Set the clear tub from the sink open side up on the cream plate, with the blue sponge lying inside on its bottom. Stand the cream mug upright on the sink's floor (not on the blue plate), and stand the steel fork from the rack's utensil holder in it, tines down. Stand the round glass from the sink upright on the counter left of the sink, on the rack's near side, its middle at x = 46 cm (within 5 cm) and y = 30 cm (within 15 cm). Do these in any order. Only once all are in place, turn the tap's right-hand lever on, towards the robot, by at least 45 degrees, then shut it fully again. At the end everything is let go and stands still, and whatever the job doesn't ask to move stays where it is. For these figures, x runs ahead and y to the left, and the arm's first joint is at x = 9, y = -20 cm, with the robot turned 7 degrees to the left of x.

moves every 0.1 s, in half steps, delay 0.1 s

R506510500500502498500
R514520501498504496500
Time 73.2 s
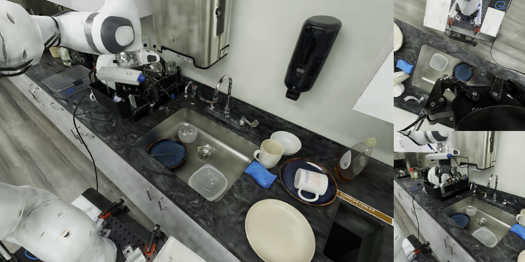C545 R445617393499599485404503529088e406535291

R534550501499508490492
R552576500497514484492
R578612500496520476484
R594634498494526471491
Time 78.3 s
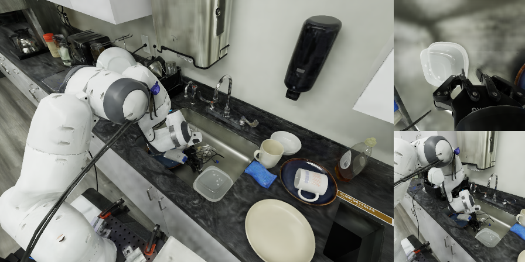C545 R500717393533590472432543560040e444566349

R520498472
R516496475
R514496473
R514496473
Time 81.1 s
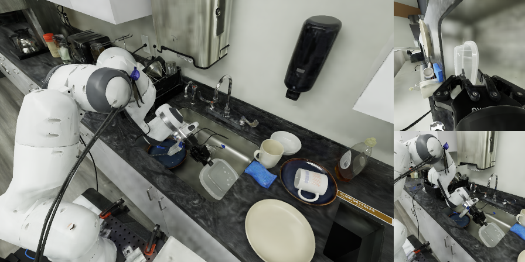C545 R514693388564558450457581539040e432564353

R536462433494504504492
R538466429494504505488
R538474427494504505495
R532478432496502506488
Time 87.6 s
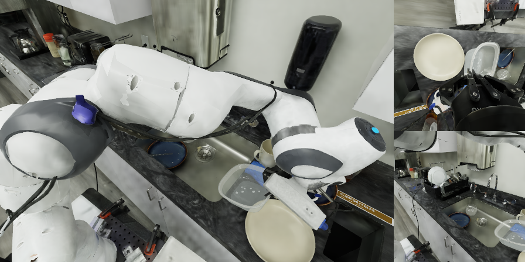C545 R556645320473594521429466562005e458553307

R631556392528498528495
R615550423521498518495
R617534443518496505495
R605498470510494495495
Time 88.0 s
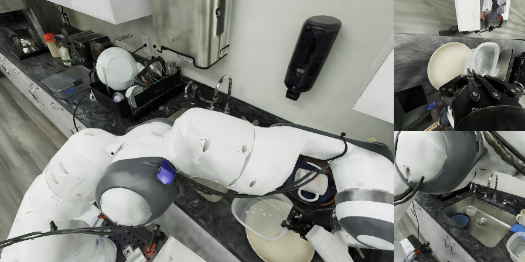C545 R565658304456584533440446558005e479575299

R594488477509496491495
R576492474509500491495
R550500476506504495495e538654423
R536510477506506496495e525620438
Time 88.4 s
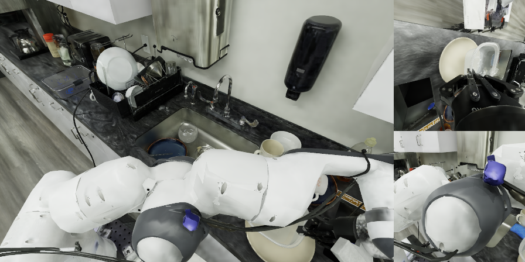C545 R574657302457583534437445554005e487591292

R524510480502504496495
R517508489
R513502493
R513496491500506498495
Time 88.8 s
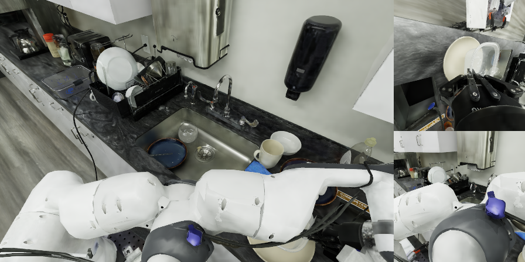C545 R576659301457583535436445553005e490603287

R511492487500506498495
R509492489502506498495
R506492495
R504496504
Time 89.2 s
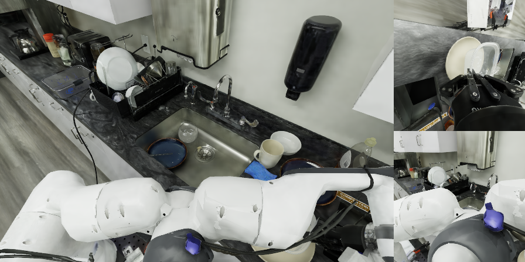C545 R577658299459584536437446555005e490605285

R501498508
R499500508
R500502504
hold
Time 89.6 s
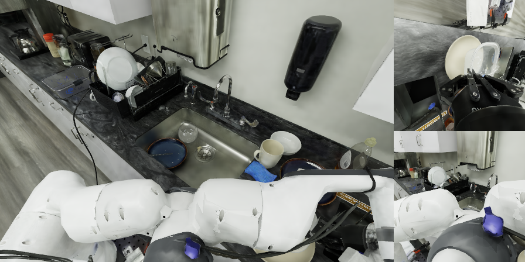C545 R578658300459583538437444554005e490606285

R498502494
R500502494
R500500496
hold
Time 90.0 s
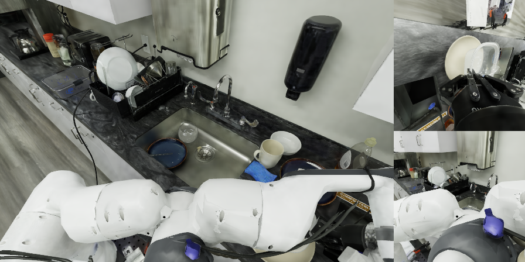C545 R577658300459583537437445555005e490606285

hold
hold
hold
hold
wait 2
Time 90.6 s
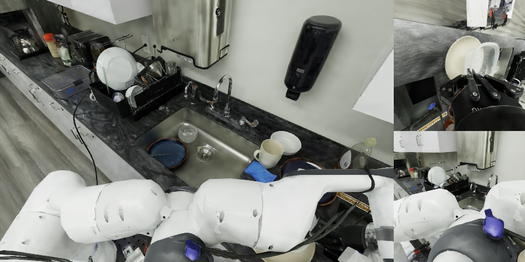C545 R577658300459583537437445555005e490606285

hold
hold
hold
hold
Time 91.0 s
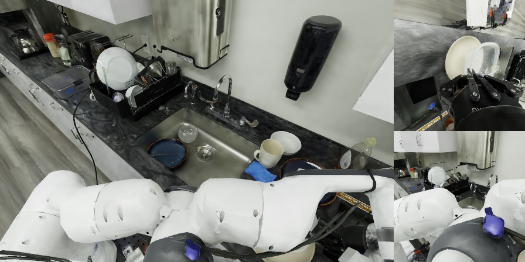C545 R577658300459583537437445555005e490605285

hold
R500506498500504500495
R498512494500510500495
R497522488500520502495
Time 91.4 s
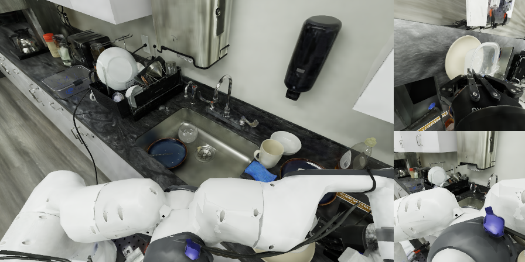C545 R578659300460583538438445556005e490603286

R489526483500528502495
R481524482504532504495
R475522484506536504495
R477522484508538505495
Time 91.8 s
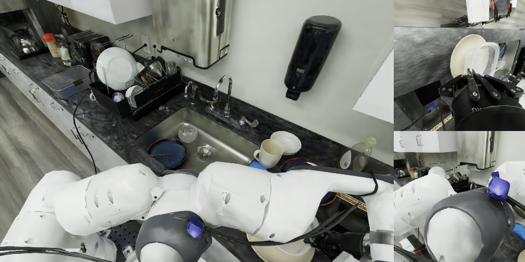C545 R578664297464584540446446564005e488593291

R481524484508540503495
R487520491508534503495
R492516495506528502495
R500512502504520500495
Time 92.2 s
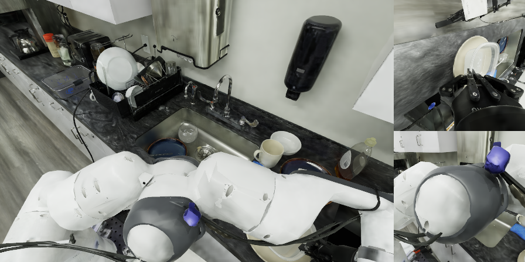C545 R575669294468582547456443570005e485586293

R506510504502516500495
R510508505502512498495
R512508503500510498495
R514502501500508498495
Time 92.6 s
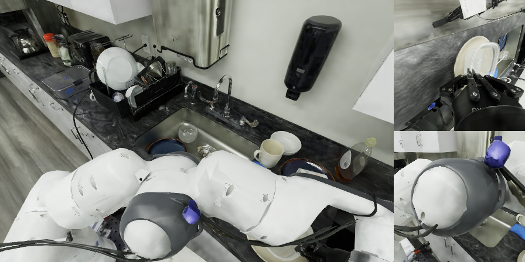C545 R574672294469582549459442571005e485584294

R514500499500508498495
R516500499500508498525
R516500499500508498525
R516500499500508498524
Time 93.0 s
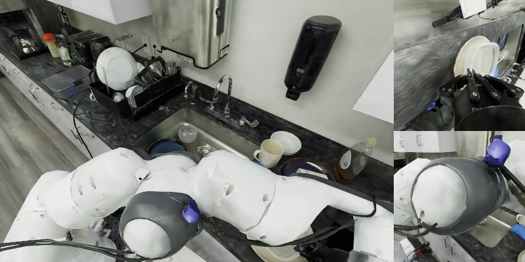C545 R574672294469582549459442571016e485584294

R516498499500508498515
R514498499500506498505
R510500499
R506502498
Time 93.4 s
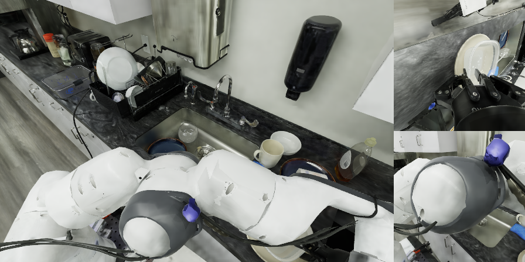C545 R575671294471582550461442572031e485584294

R504504498
R502504500
R502504500
R502504500
hold
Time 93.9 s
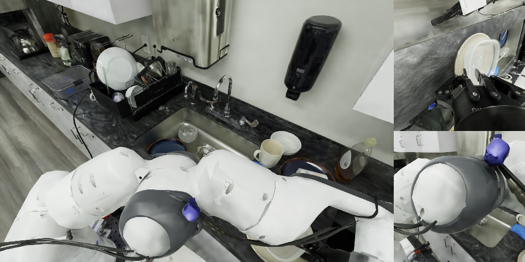C545 R575672294472582550461443572030e485584294

hold
hold
hold
hold
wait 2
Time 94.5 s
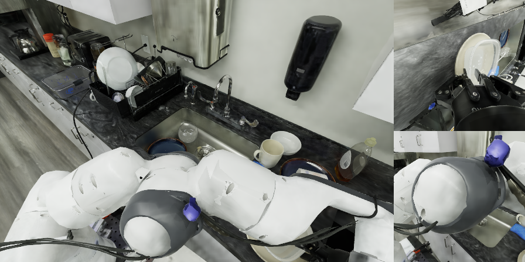C545 R575672294472582550461443572030e485584294

hold
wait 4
R503488492
R505478486
R510454477
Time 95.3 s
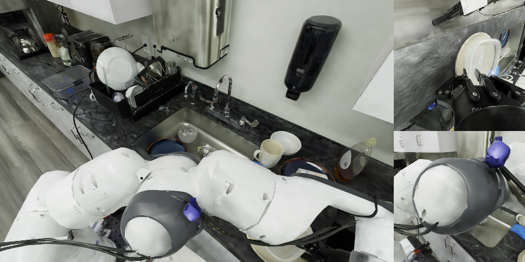C545 R576671294473583549460444572030e485585294

R511434469500498500500
R495426492496494494500
R479426516493492487500
R456430569488486477500
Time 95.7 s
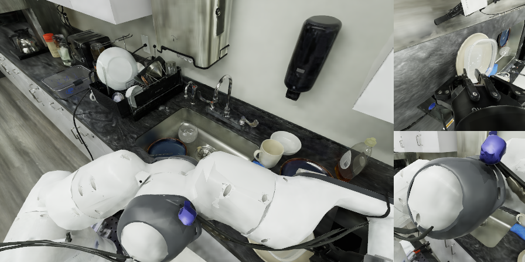C545 R579663291475584548458446573030e483581295

R437432609482480468500
R428436649479476464500
R420440670481476464500
R428448677483476465505
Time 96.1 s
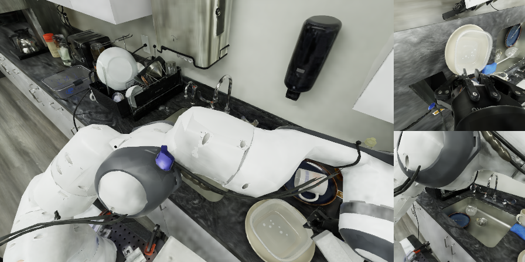C545 R579652309487592536444463574030e473567307

R436458671485478467505
R453464663486482471506
R467466658486484473500
R485468655486484475500e444466526
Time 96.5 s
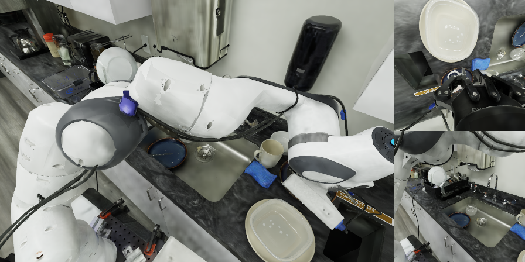C545 R576645338500596529432479570036e459556318

R500470654486486475500e464484529
R510474649486486477500
R520476644486488477500
R526494623487490481500
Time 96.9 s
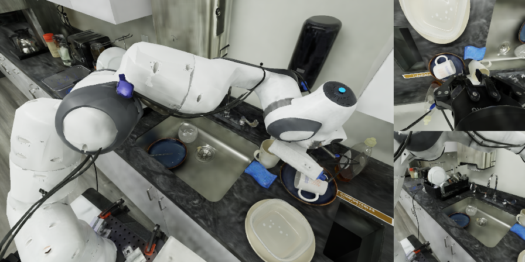C545 R577640362510597524426491567036e455555324

R534518603487490483500
R533550567489494489500
R529570538491496493500
R523566516492498495500
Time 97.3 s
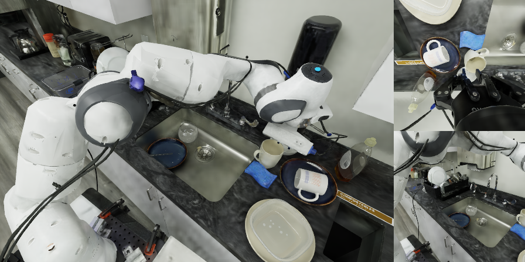C545 R580642375515596522424498565036e456559329

R517552509494498498500
R509526507
R505508506
R504500506
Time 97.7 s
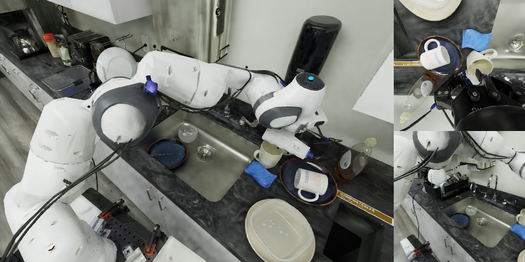C545 R583650376516597518424501565036e459563332

R502498504
hold
hold
hold
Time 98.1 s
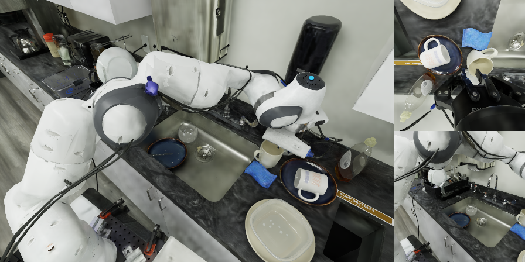C545 R583650377516597519424500565036e459563332

hold
hold
hold
R498498498
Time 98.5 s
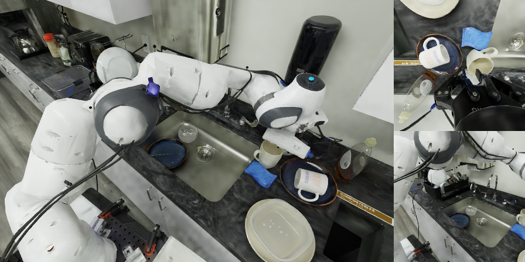C545 R583650377516597519424500565036e459563332

R498498498
hold
hold
hold
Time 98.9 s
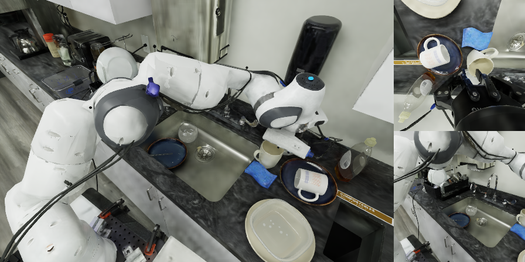C545 R583650377517597519423501564036e459563332

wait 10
R498512500
R500522502
R505548506
R513570511
R519578514
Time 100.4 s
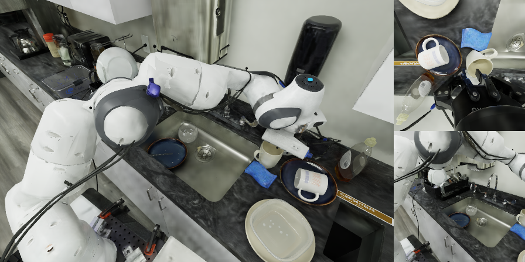C545 R583653377516597519423500564036e460564333

R521578514
R521560514
R521544514
R519524514
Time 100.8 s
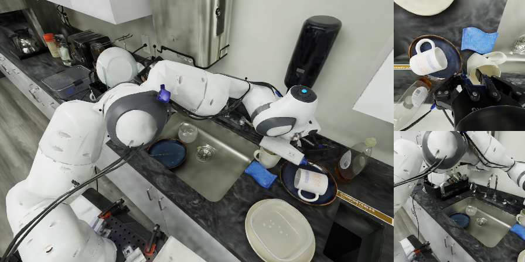C545 R583663378515597517423501564036e462568334

R519512512
R519506512504498496500
R519506512
R519506512504498496464
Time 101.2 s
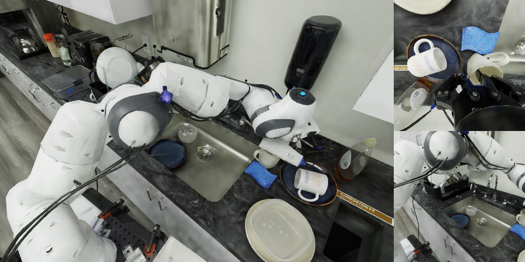C545 R583664378516597517423501564036e462569335

R515508509504500498464
R512506505502500498467
R508504503500500500477
R504502500500500500487
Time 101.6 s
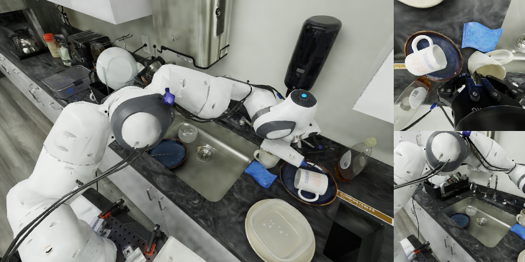C545 R585665380517597519423500564007e463570335

R500500500500500500494
R498500500500500500494
R498500498500500500493
hold
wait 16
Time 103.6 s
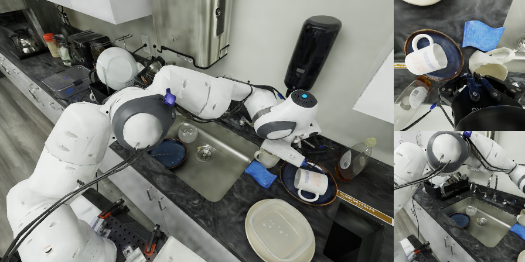C545 R586665380517597519423501564007e463570335

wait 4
R498488500
R498476500
R494448502
R492418503
R465410509
R439412513
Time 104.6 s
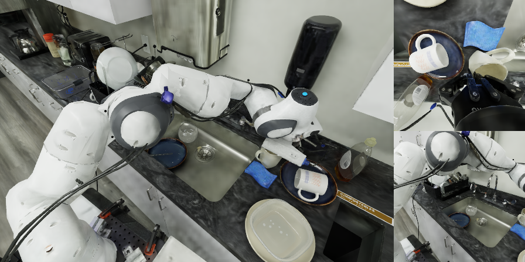C545 R586660379519596519423502564007e461568335

R392438515
R352466518500502506494
R324486520500504506493
R310494523
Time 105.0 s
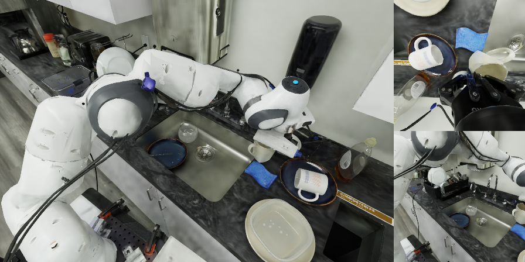C545 R572656382517597519422501563007e452559333

R302496522
R302494518
R314510515504504500493
R330526512506504498493
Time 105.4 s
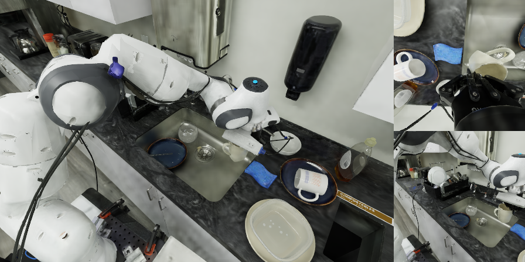C545 R548659386516597517422502563007e440549330

R369556509506504498493
R405578506504504498493
R447596508504504496493
R479608512504506496493
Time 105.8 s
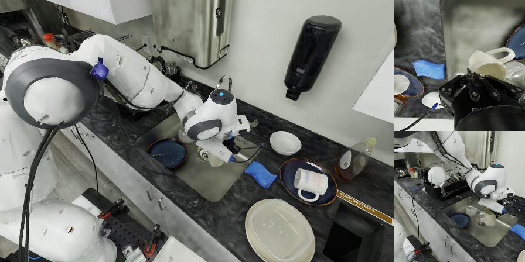C545 R526673386515597517422500563007e434546327

R505608516504504496493
R521608516e562554555
R529588518e561552543
R530568523504500496493
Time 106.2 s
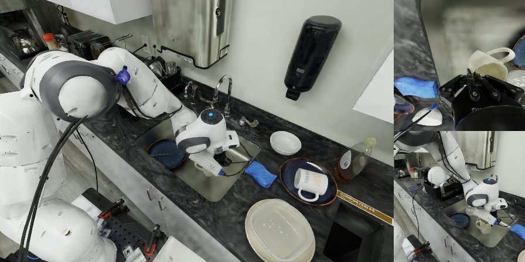C545 R522692384515597516423502564007e438551334

R534540531506500496493
R531522537508500497494
R529512538508500499493
R529508538508500499493
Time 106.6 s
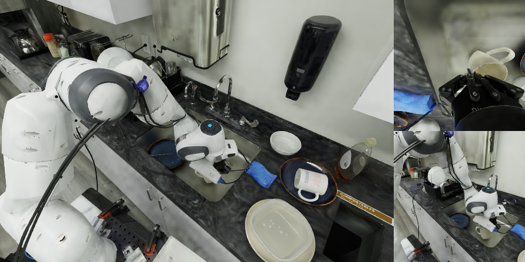C545 R523700383516598516423502564007e442555337

R527508534508500499493
R527508534508502499494
R525506532508502499493
R524506530506502498493
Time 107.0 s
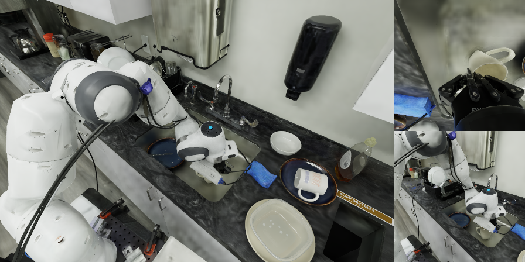C545 R523701384516597517423502564007e444556338

R522506530
R522506530
R522506530506500498527
R522506528506500500527
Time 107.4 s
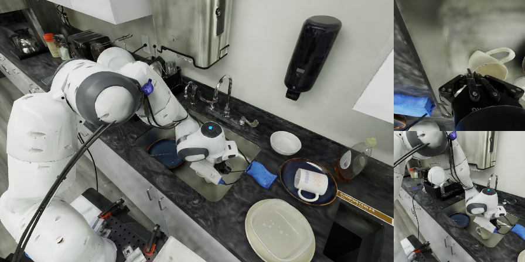C545 R524701385517597517423502564008e444557338

R518506526504500500527
R515502515502502500517
R507498509502500500508
R500496504
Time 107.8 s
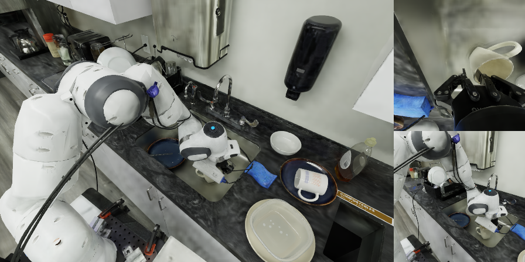C545 R527702388517597519423501564035e446558339

R496494500
R496494498
R496494498
R496494498
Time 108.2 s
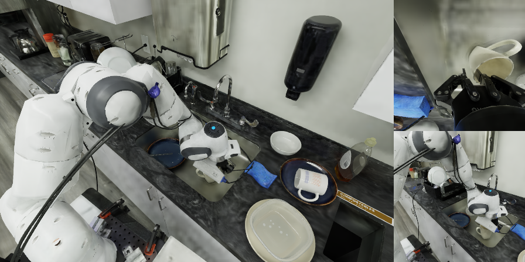C545 R527702388517597519423500564035e447559339

R496494498
R496494498
R496494498
R496494498
R496494496
R494496496
R494498496
R492500495
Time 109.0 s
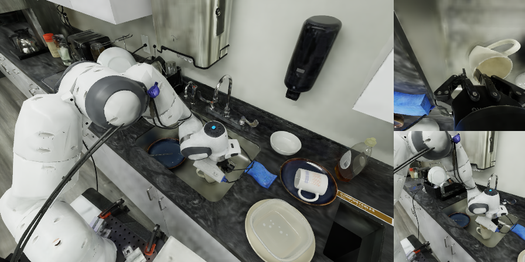C545 R527701388517597520423500564035e447558338

R492502495
R494504496
R496502498
hold
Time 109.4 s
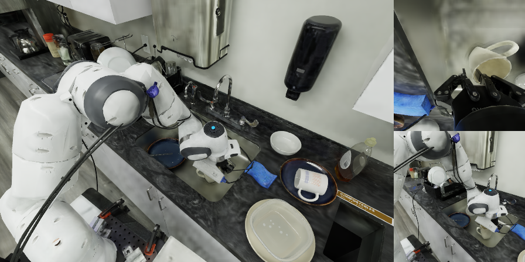C545 R526701387517597520423500564035e446558338

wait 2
R498488500
R496476496
R495444488498504500500
R491414481498508500500
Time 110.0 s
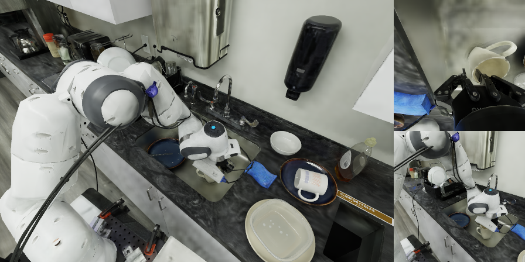C545 R526699387516597520423500564035e444556337

R504398474498528504506
R516394471499550508506
R532410471499566512512
R546430472499574512506
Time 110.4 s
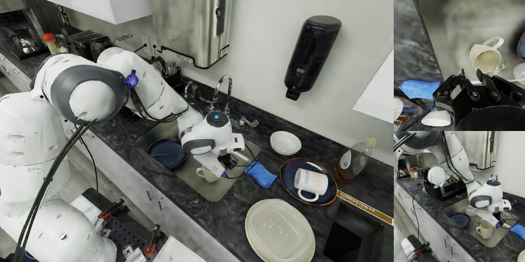C545 R529684383516597518436497576042e439550333

R556446476497578512511
R568452483495580512506
R573454486493580509512
R579454488493580509508
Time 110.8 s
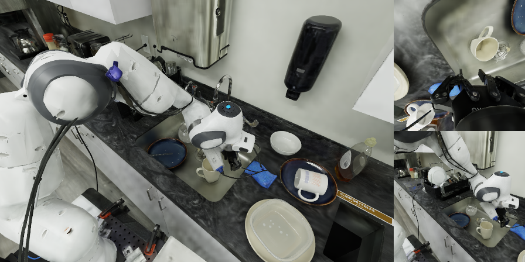C545 R534677378513598514465491593053e436548331

R583458489491580507512
R587460489489580507506
R589460487487582507510
R589460489487582509505
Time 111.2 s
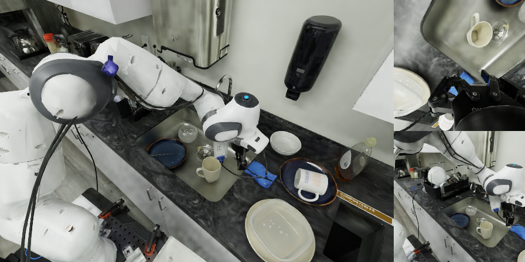C545 R542669375509599510504489599066e437550332

R589460489487580509511
R589460491487580509507
R591466491489580507513
R593470491489582509508e561566541
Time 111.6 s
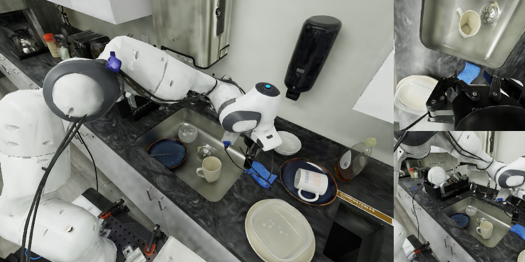C545 R552661371503600505547494588079e442554336

R587490493489574507508
R581508494489568507500
R562540505492546503500
R545568512492530501500
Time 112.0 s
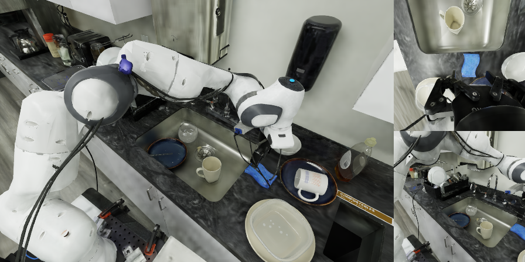C545 R561658367499600504573498568087e448560339

R531572519492516499500
R522562520492510497500
R524540520492508495500
R527522518495506494500
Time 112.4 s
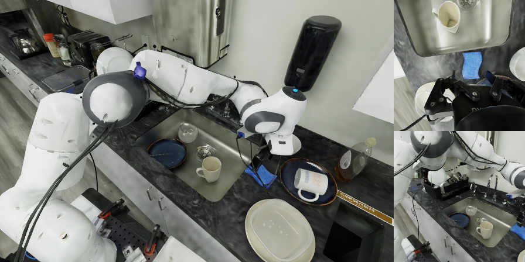C545 R561666367496600502576502565087e451564341

R529512516497506492500
R527508516497506492500
R527510516497506492500
R527510516497506492500
